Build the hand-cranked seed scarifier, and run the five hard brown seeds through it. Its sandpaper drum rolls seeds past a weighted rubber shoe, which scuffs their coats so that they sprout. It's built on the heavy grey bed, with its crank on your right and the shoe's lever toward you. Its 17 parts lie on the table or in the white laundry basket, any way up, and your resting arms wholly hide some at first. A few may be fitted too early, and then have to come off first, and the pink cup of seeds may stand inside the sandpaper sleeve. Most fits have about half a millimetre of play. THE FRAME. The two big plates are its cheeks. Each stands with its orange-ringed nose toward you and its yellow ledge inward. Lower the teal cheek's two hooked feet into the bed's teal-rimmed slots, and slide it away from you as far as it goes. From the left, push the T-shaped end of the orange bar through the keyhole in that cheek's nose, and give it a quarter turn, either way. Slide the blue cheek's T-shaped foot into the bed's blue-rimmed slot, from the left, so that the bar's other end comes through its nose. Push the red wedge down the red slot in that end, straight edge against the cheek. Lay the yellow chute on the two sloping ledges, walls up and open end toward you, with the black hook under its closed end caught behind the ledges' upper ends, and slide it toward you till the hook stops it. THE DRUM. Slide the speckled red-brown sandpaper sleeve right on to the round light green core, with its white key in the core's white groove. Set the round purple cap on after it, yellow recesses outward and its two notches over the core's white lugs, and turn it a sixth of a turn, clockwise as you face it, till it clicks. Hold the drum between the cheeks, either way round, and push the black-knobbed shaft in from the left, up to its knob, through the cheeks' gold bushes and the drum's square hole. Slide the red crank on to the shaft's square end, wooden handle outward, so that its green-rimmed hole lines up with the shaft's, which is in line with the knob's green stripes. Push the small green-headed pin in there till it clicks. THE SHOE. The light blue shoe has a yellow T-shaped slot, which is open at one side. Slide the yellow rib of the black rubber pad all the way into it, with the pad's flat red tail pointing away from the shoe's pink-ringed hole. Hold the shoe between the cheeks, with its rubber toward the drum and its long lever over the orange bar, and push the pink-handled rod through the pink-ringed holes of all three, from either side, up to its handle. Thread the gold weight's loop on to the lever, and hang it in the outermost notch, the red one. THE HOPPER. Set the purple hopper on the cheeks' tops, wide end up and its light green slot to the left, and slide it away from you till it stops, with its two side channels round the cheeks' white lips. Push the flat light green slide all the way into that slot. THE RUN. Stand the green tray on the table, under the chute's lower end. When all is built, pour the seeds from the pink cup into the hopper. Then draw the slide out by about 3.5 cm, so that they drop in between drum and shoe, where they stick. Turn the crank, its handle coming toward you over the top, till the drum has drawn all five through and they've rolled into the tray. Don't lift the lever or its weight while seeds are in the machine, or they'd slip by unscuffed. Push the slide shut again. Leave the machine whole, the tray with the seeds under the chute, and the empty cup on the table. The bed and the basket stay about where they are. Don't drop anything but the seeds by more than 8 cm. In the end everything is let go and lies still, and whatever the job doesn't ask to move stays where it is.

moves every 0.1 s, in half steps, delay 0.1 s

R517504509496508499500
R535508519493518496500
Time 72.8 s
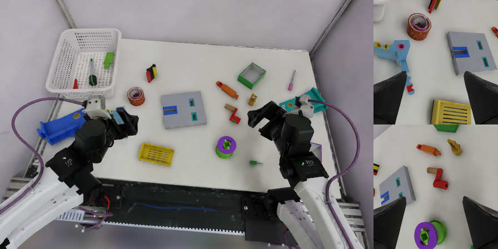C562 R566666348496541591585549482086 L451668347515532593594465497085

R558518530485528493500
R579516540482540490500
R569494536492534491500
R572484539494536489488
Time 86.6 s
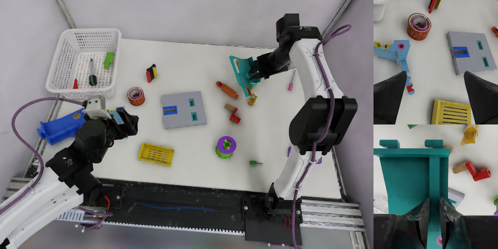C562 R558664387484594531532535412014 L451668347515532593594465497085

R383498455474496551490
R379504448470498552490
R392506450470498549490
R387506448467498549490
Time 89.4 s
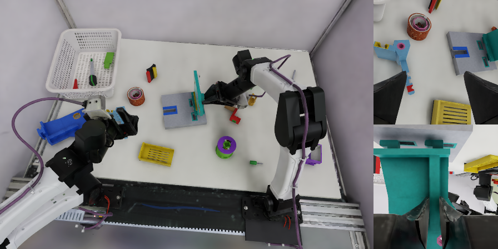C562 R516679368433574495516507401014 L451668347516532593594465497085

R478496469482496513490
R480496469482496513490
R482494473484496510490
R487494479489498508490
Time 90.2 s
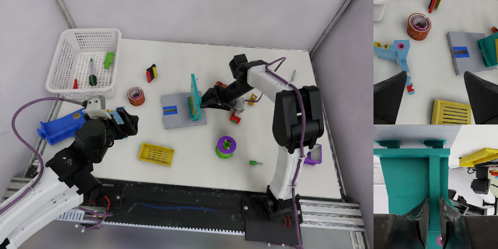C562 R513679364430571488517501401014 L451668347516532593594465497085

R501488501
R500488500
R500490500
R500490500
R500490500
R500490500
R500492500
R499490499
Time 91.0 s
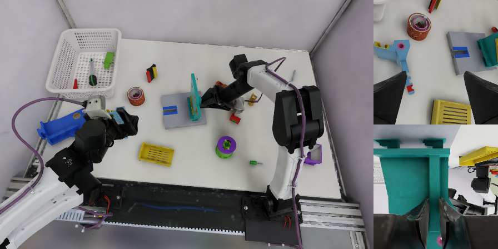C562 R513679364430570488517500401014 L451668347516532593594465497085

R499490499
R499492499
R499492499
R499492499
R500492500
R500492500
R500492500
R503494503
R508494506
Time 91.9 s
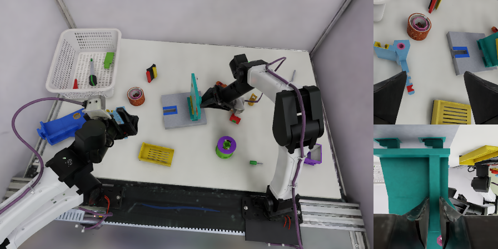C562 R513679364429570488517500401014 L451668347516532593594465497085

R507496507
R506498511507500501490
R504500516510500502490
R504502518511500500490
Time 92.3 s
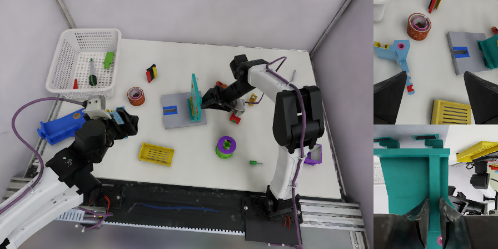C562 R513678362429569485517496401014 L451668347516532593594465497085

R504502518511500500490
R504502518511500500490
R504502518513500499490
R506502517513500499490
R503504514510500499490
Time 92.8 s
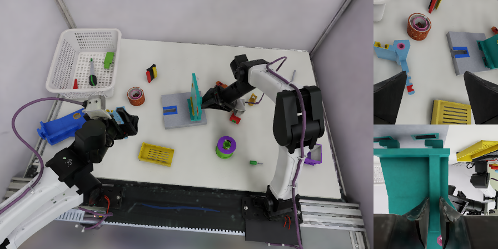C562 R513678363429569486516497401014 L451668347516532593594465497085

R504504510507500499490
R503504506
R501504501
R503504500
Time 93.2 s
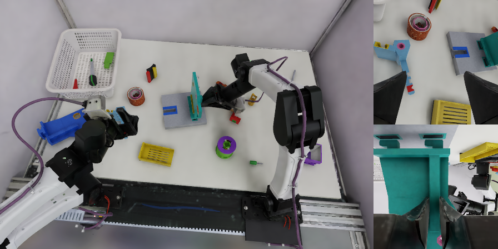C562 R513678364428568488517500401014 L451668347516532593594465497085

R501504499
R501504499
R501504499
R501504499
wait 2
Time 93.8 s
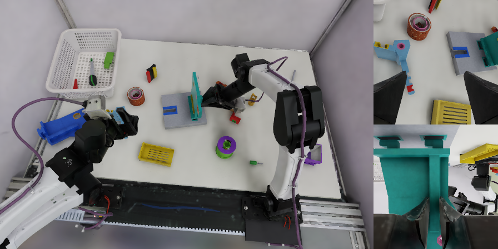C562 R514678365429569488517500401014 L451668347516532593594465497085

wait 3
R499504499
R499506499
R497508497
R497512497
R497514497499498499490
R496516496
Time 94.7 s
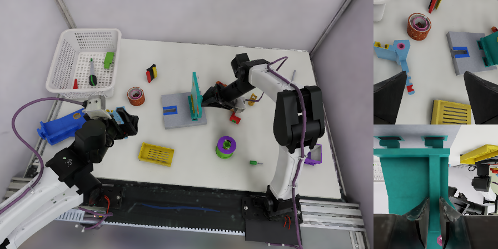C562 R514678365429569489517501401014 L451668347516532593594465497085

R497520494
R497520494
R497518494
R497518494
R497518494
R497520494
R496518493
R497518494
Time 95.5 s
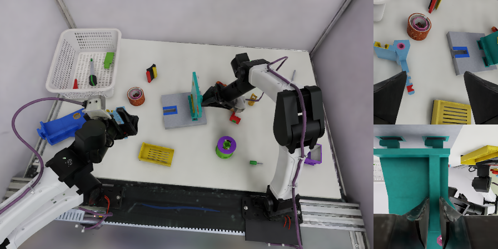C562 R514678365429570489517502401014 L451668347516532593594465497085

R499518493
R500516497
R500514497
R499508499
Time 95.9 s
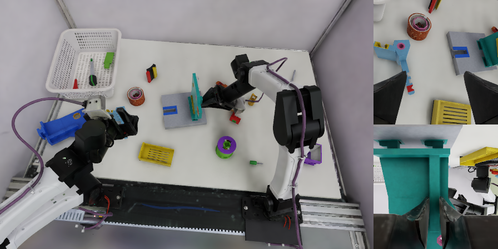C562 R514680365429569488517501401014 L451668347516532593594465497085

R501506499
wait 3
R501506499
R500510500
R499514499
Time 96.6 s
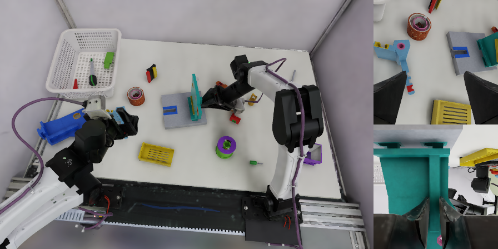C562 R513681365429569488517501401014 L451668347516532593594465497085

R499516499
R500516500
R499514501
R499510501
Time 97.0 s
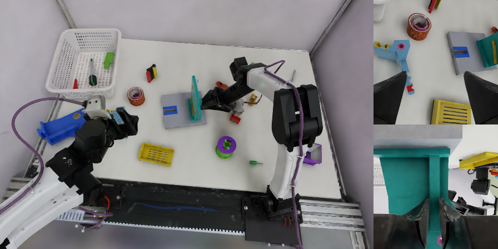C562 R513683365429569488517501401014 L451668347516532593594465497085

R500506503
R500504500
R500504500
R500504500499502499514
R500504500499502499510
R500504500499502499509
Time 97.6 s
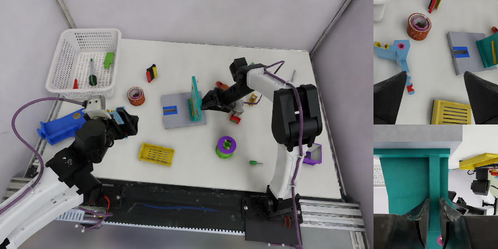C562 R513684364429569488517501402024 L451668347516532593594465497085

hold
hold
hold
R500506503
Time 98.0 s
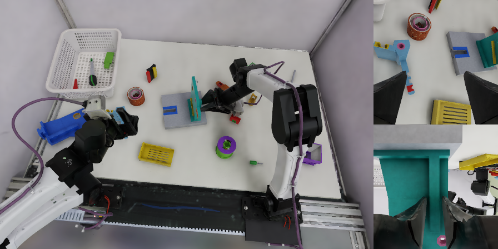C562 R513684365429569488517501401024 L451668347516532593594465497085

R500512503
R500510508
R500508514
R498504518
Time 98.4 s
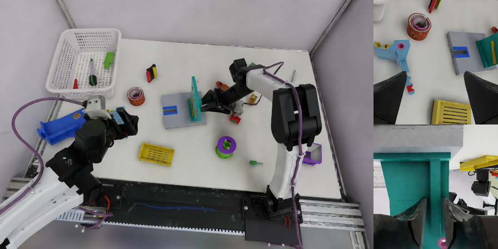C562 R513686365429570488517500401024 L451668347516532593594465497085

R497496525
R498488530
R498488530
R500488523
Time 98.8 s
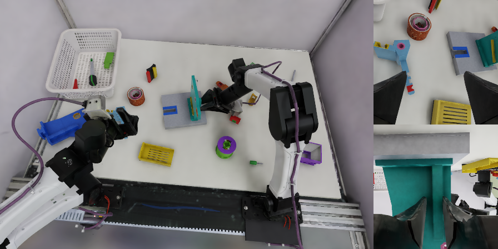C562 R513687367429570488517499401024 L451668347516532593594465497085

R500488517
R501488510
R501488510
R501488510
